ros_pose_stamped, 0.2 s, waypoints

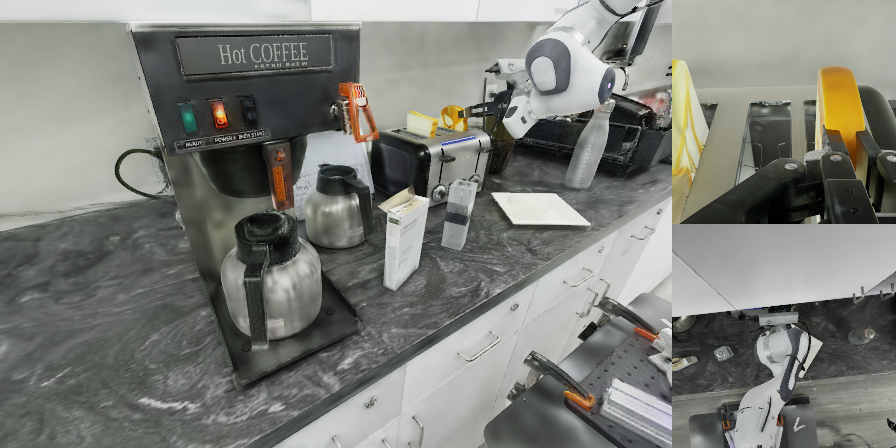R 692 -174 233, 96 0 -29, -2 -100 -4, 11. Camera 49 634 426, 75 -43 -49, -51 -86 -3
pose: {position: {x: 0.6915, y: -0.1737, z: 0.2332}, orientation: {x: -0.804, y: 0.018, z: -0.595, w: 0.011}}
gripper: {position: 0.0106}

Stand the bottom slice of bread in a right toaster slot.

pose: {position: {x: 0.7038, y: -0.1743, z: 0.2215}, orientation: {x: -0.812, y: 0.013, z: -0.583, w: 0.011}}
gripper: {position: 0.0002}
